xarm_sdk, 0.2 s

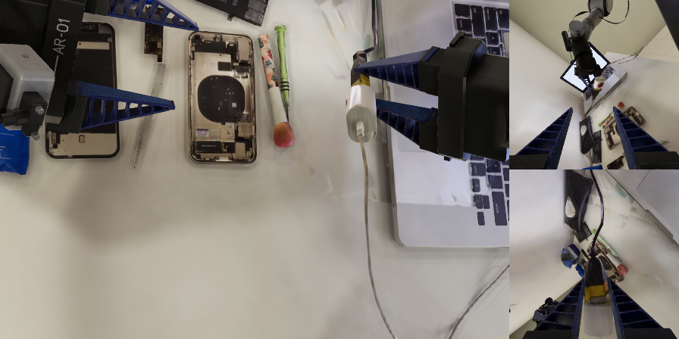R 359 -82 110, 46 61 -65, -60 -32 -73, 37. L 337 123 194, -12 -98 -12, -68 18 -72, 68. Camera 129 213 708, 23 -27 -94, -7 -96 26
right.set_servo_cartesian([358.8, -82.2, 110.4, -131.4, 12.4, -47.9])
right.set_gripper_position(302)
left.set_servo_cartesian([336.8, 123.0, 194.3, -99.9, -43.3, 179.6])
left.set_gripper_position(557)

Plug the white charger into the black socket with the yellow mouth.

right.set_servo_cartesian([358.5, -83.1, 104.0, -136.2, 4.8, -44.1])
right.set_gripper_position(0)
left.set_servo_cartesian([335.7, 123.8, 192.1, -100.6, -43.5, 179.9])
left.set_gripper_position(567)
